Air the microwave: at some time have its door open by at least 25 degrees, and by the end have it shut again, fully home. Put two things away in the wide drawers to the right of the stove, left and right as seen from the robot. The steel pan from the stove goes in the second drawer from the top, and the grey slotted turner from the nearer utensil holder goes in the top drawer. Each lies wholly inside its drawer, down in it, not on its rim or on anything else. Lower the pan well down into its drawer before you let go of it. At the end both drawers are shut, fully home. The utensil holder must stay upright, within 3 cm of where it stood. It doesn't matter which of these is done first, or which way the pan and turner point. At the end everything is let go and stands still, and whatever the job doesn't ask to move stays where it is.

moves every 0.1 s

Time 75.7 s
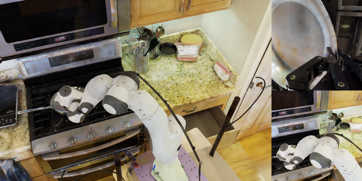C549 R394861517492597523532524408009e482733452

R488435522478496492490
R494433514480497493490
R501432508482498494490
R511431498484499495490
R520430490486500496490
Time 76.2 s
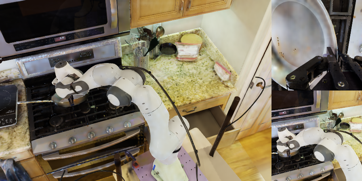C549 R396843520501600495531495405009e488733461

R525430486488501496490
R529429483490501496490
R527435484492500497490
R523442486494500498490
R516455489497499499490
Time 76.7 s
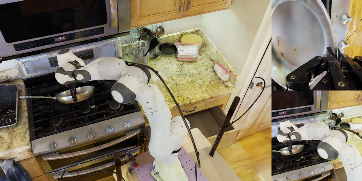C549 R404828517505598480526480406009e493728461

R510466492
R506473494
R505476494501497499490
R505477495501497499490
R505477496502497499490
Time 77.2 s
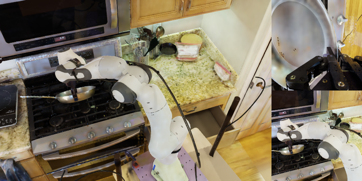C549 R406826516506598479526478406009e494727460

R504478497502498500490
R503482498
R503489499
R503498499
R504505500
